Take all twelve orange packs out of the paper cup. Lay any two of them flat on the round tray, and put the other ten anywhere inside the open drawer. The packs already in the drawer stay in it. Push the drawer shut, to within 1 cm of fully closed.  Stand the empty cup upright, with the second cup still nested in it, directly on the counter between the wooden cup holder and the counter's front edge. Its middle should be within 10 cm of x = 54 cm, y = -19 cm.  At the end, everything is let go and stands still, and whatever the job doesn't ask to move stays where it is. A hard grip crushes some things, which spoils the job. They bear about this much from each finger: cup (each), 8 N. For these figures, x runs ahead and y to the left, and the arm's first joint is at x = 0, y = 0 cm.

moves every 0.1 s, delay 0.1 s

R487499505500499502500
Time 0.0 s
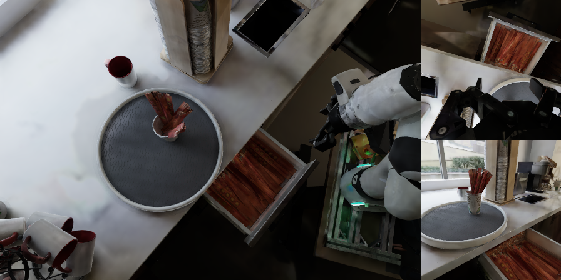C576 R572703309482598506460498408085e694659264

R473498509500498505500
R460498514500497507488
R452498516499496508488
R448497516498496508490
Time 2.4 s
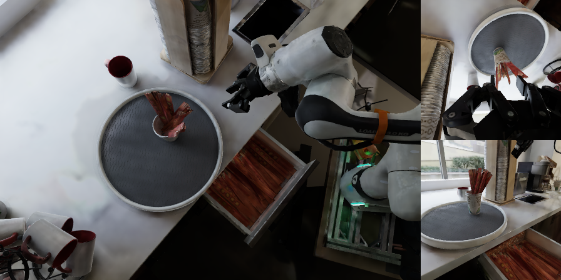C576 R509700330443582500477484404036e654640284

R458494514500497507500
R457495515501497507489
R459494514501497508489
R460492514501496508489
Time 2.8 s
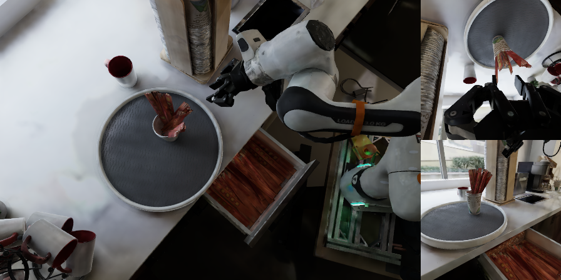C576 R499700333439579499480482404031e646640287

R463493513501497507500
R468493512501497506500
R472494510501498505500
R476494509501498504500
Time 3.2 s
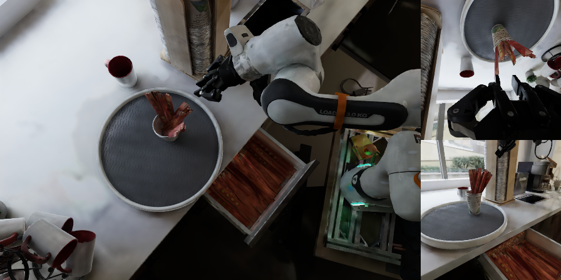C576 R491699336435576497483481403025e639640288

R479493508501498504500
R481493507501499504500
R482494507501499504500
R483494507501499504500
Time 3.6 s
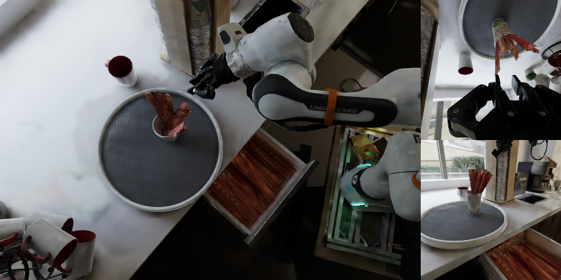C576 R487699337433574496484481403025e635640289

R483494507501499504500
R486494506501499503500
R489495505501499503500
R491495503501499503500
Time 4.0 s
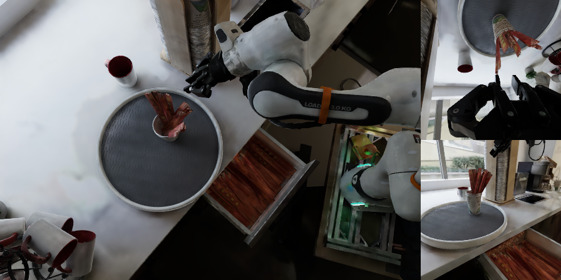C576 R484699338432573496485481403025e632641289

R493495503
R493495503
R493495503
R494496503
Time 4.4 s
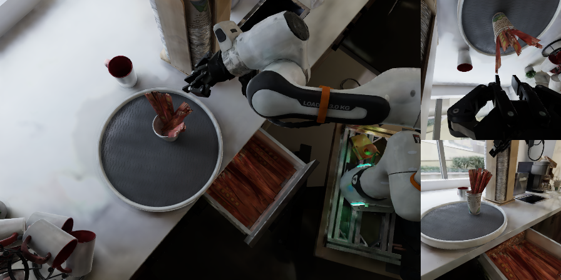C576 R483699338431573496485481403025e632641289

R496497502
R498499501
hold
hold
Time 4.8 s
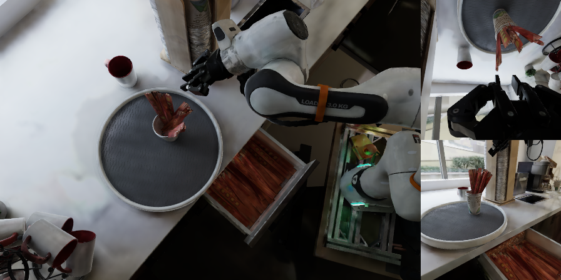C576 R482698339430572496486481403025e630641289

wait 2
R495512499
R490524497499499500500
R485537496499498500500
R481545497
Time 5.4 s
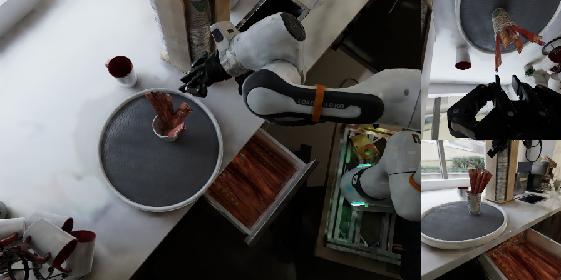C576 R480700338430571495487480403025e629641289

R483542498500498500500
R481535499
R480528499
R479521499
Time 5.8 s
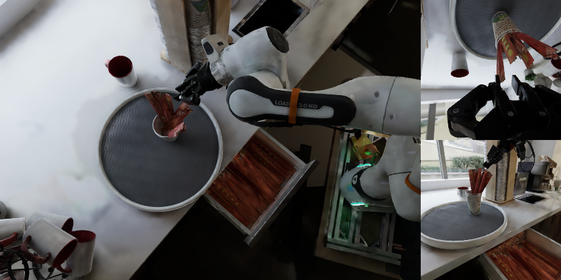C576 R475714337430571493489479403025e619643289

R479518499
R484511499
R489506499
R494501500
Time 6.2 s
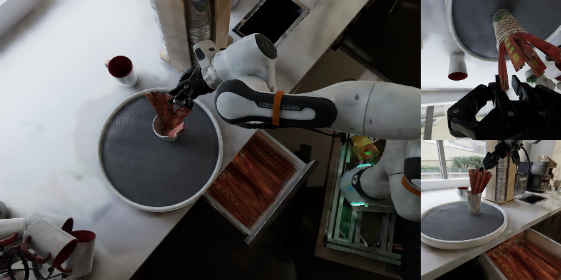C576 R470719337430571493489480403025e614645288

R497498500
R499497499500500500475
R500498499500500500475
R500499499500500500478
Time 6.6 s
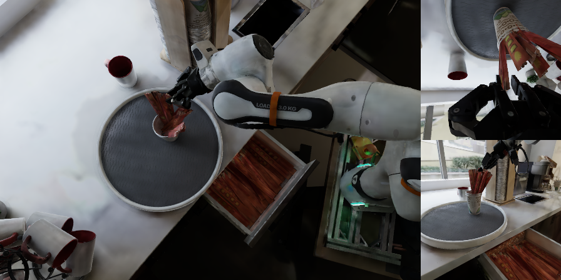C576 R469719337430571493489480403012e613646288

R501500499500500500488
hold
hold
hold
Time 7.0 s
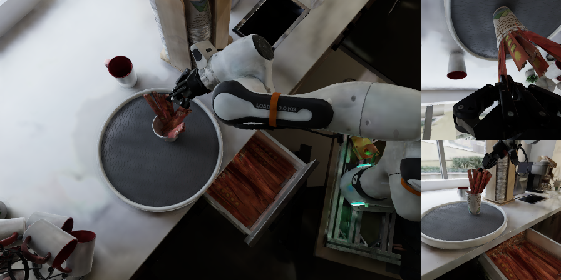C576 R469719337430571493489480403005e613646288

hold
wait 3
R501486501
R501472502
R502450504
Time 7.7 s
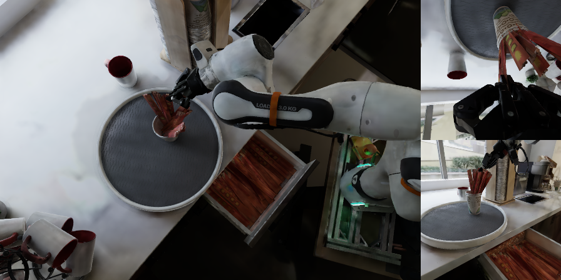C576 R469718337430571493489480403005e613645289

R503434505
R505425504498500498496
R506422505497500498496
R505424504497500497496
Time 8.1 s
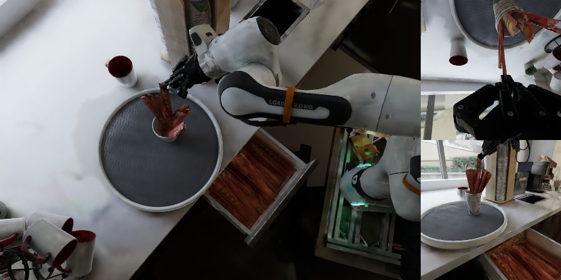C576 R468696339428570494489481402005e618644289

R504426503498500497496
R503429502498500497496
R501431502499500496496
R501444502499501496496
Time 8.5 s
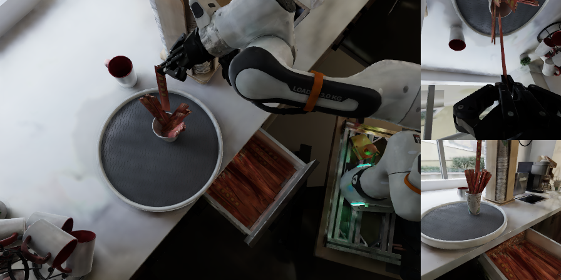C576 R469672339428569493491480402005e621643290

R500455504499501496496
R498477505500501496496
R497493506500502495496
R496503506500502495496
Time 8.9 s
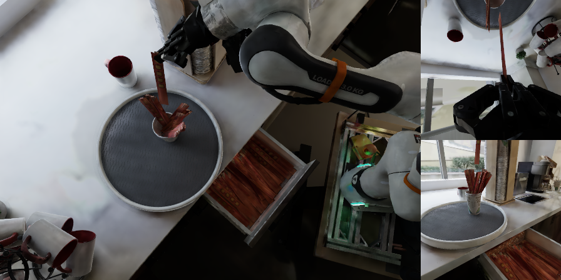C576 R470659338427568492491479403004e620643290

R497506505500502495496
R498506504500501496496
R500504504500501496496
R500502503500501497496
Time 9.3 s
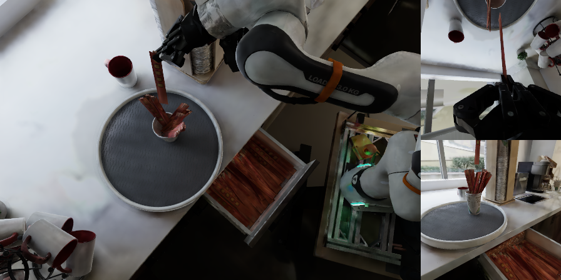C576 R469660339429570492490480403004e619644290

R500501502
hold
hold
hold
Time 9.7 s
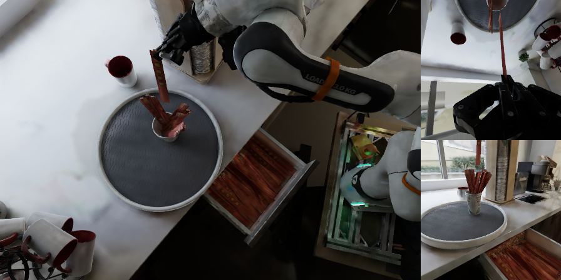C576 R469661340430571493489480403004e617644290

hold
hold
hold
hold
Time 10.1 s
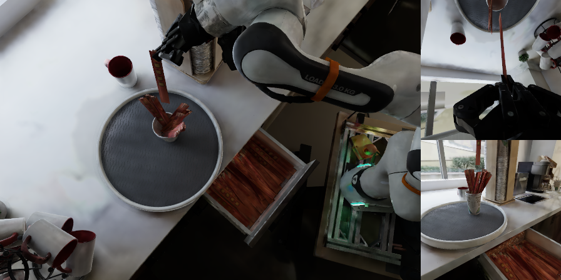C576 R469661340430571493489480403004e617644290

hold
R494503488504497499496
R488506476507494499496
R481510465511492498496
R477512460513490498496
R474513461514490499496
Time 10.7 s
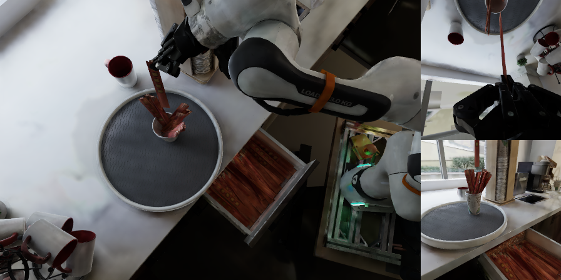C576 R467663333433574494494487401004e616645289

R473513464515490499496
R473514465517489499496
R474513469516489499496
R473515469517489499496
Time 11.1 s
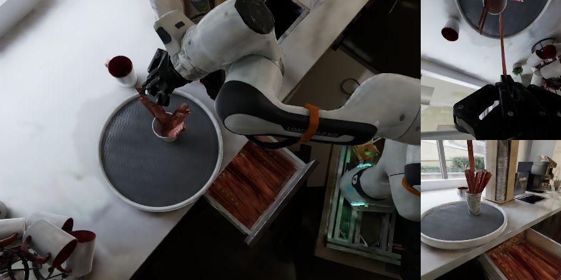C576 R461668320436577498504501400004e613645286

R473516469517488499496
R475515473516489499496
R474517473516488498496
R474519473517487498496
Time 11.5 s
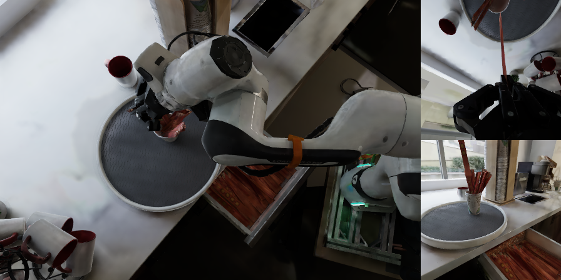C576 R455673310440580504514515402004e608647284

R476517478515489498496
R476520477516488498496
R475523477518488497496
R478519481515489498496
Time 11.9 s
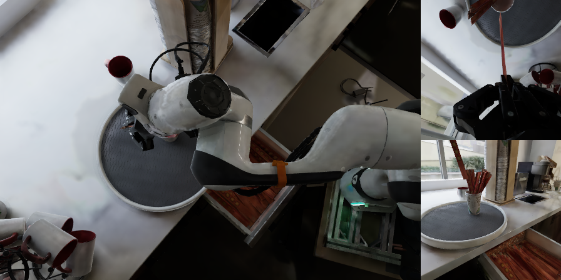C576 R450680302443581511524529407004e603650281

R477523480516489497496
R477527481518487496496
R480522486514489496496
R480527485515489495496
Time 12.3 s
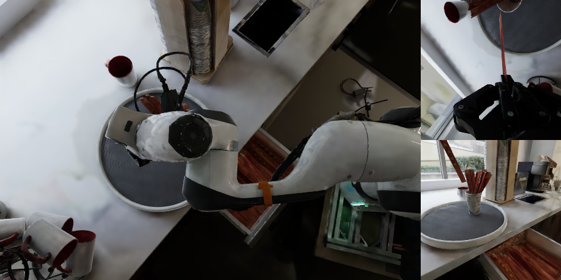C576 R445688296446582519534542416004e598653278

R480531486517488494496
R484525489514490495496
R485530489515490494496
R485533491517489493496
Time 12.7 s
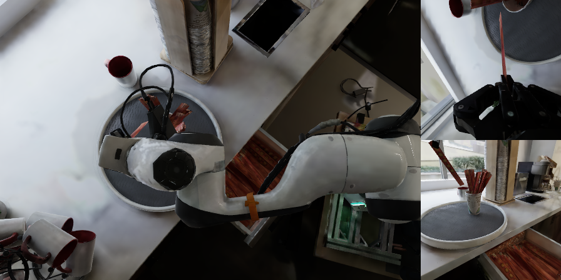C576 R441697292449582527543552426004e593657275

R488527494514491494496
R488532495515491493496
R488536498517490492496
R490531499514492493496
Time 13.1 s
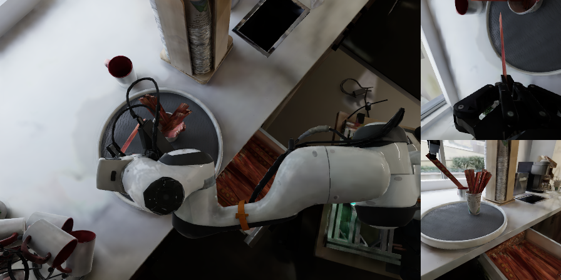C576 R438708290452579537553560440004e588661271

R490535500515492492496
R490538502516492491496
R492534503515492492496
R493538505515492491496
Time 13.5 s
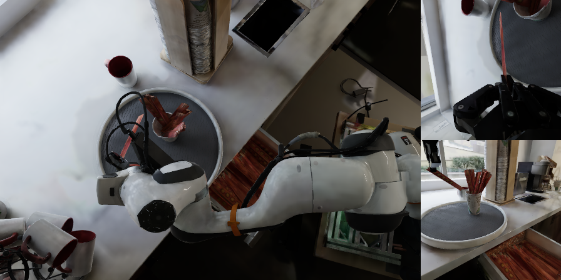C576 R437718290455577546560564452004e585665269

R493540507516492490496
R494537507514493491496
R495540509515494491496
R495542510515494491496
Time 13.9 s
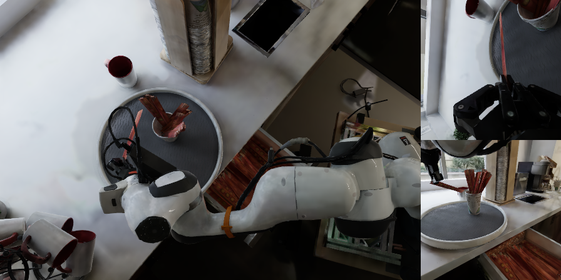C576 R435729292458573555567565465004e581671266

R496542511515494490496
R497544512515494490496
R497545514515494490496
R498545515515495490496
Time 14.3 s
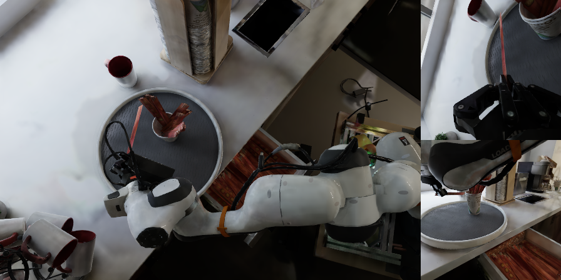C576 R435742295462567564574564478004e577677264

R498545513513495491496
R497541510510496493496
R497536507507497495496
R497530504504498497496
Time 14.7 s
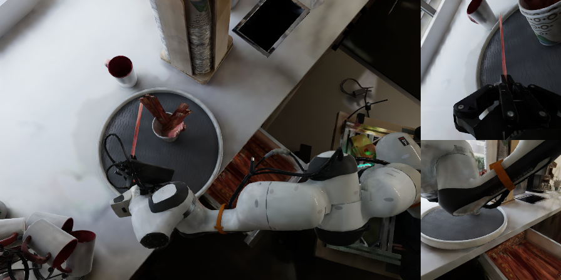C576 R436756299464560572580559490004e573684261

R497525502502498498496
R497521501
R497516500
R496515500
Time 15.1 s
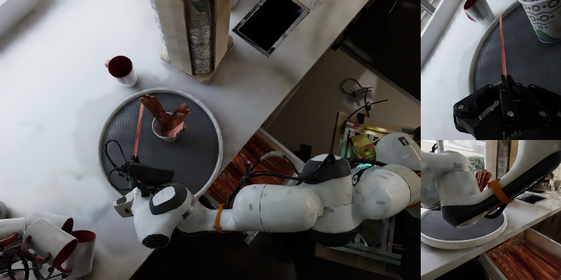C576 R436761300465559573581558492004e571688261

R496514500
R496515499
R496516500
R496517500
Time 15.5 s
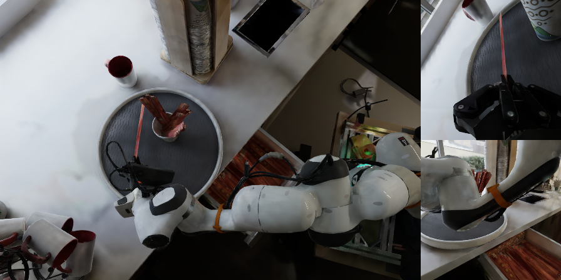C576 R436764300466558574581558492004e571689260

R496515500
R496512500
R496509500
R496507500
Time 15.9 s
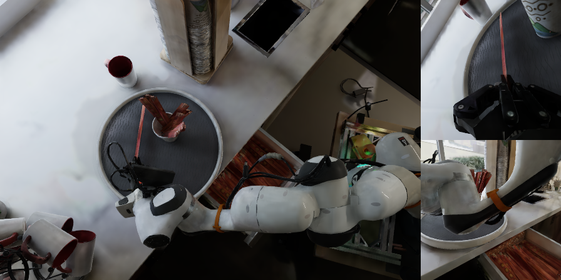C576 R436766300466558574581558492004e570690260

R496507500
R497506500
R498506501
R499504501
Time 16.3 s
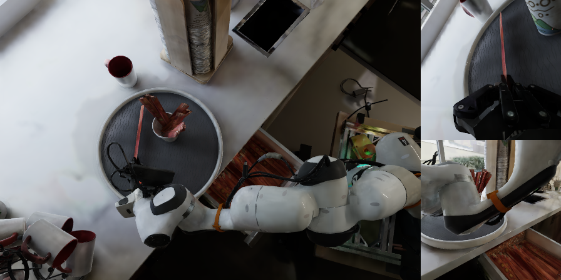C576 R435767299464559573581558493004e570691260

R500502500
hold
R500500498
R501500498
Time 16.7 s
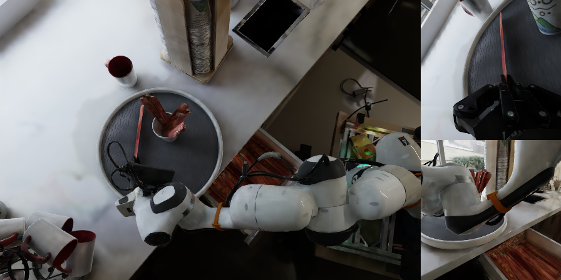C576 R435768300464559572581559493004e570691261

hold
hold
hold
hold
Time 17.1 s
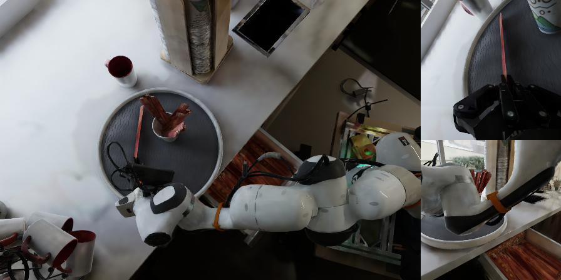C576 R434768300464559572581558493004e570691261

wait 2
R501499500500501500527
R501499500500501500527
R501500500500501500525
R502500500500501499515
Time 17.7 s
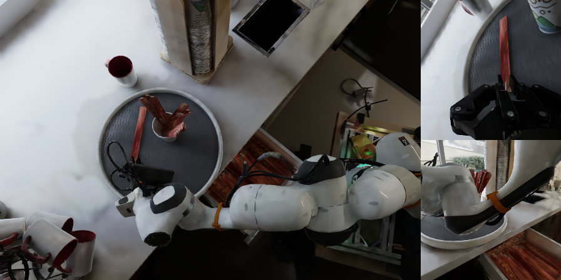C576 R434768300464559572581559492020e570691261

R502500500500501499506
hold
hold
hold
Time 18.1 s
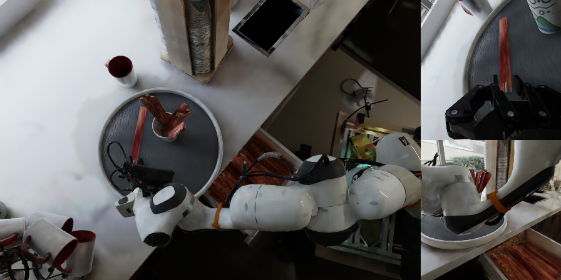C576 R435768300464559572581559492031e570691261

hold
hold
hold
hold
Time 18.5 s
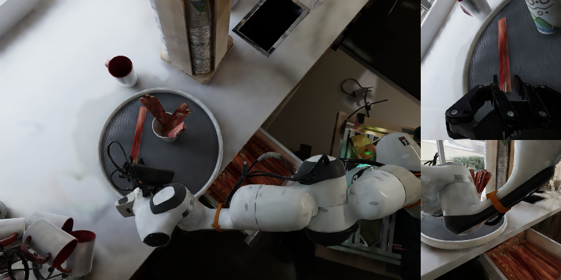C576 R435768300465559572581558491031e570691261

R502486495
R504472490
R511456489495502502500
R518444490491505504500
R525446497485508507500
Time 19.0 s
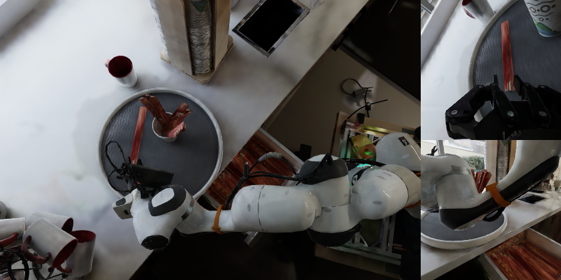C576 R434761298465560572579560489031e571688261

R531454503481511508500
R534464508478512509500
R535471509477513510500
R534473509477513511500
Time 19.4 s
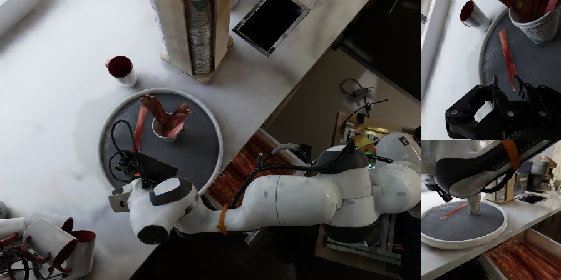C576 R440743299467570563571563468031e578674265

R532474507476513512500
R530473507476513512500
R530473507476513513500
R529472508476513513500
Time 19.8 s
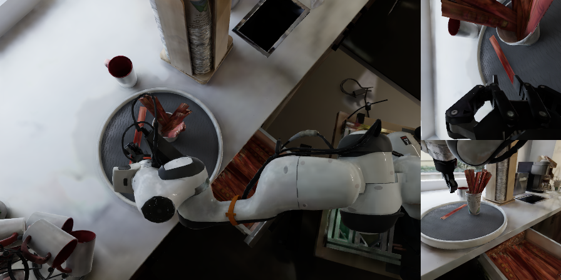C576 R447734303467579551558560445031e586664271

R529473508477514513500
R529474510477514513500
R528474510477514513500
R528475512477514514500
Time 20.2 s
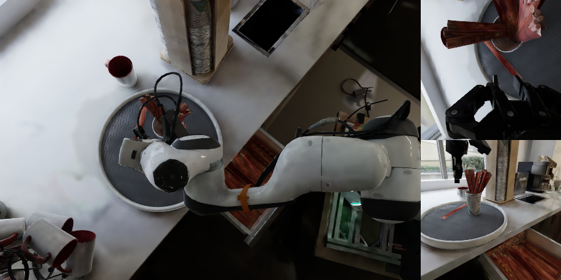C576 R452725306465585539544552427031e593657276

R528475514477514514500
R528476516477515513500
R528477518478515513500
R526477520478515513500
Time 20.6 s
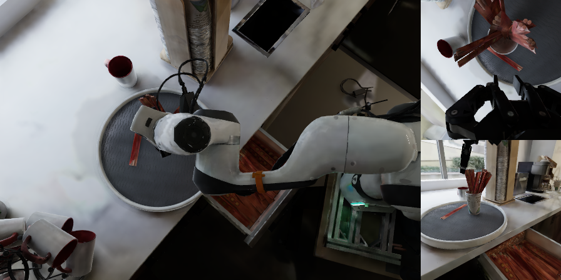C576 R458716311459588524527537411031e602650281

R525478521478516513500
R525480524478516513500
R525481526479516513500
R524482530479516512500
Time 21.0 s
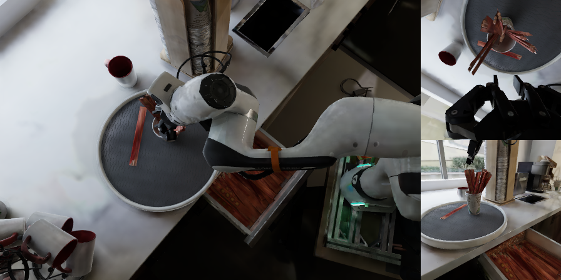C576 R463708318451587511510518402031e610646284

R523484532481516512500
R519490525486511509500
R517494524489510507500
R514497522491509506500
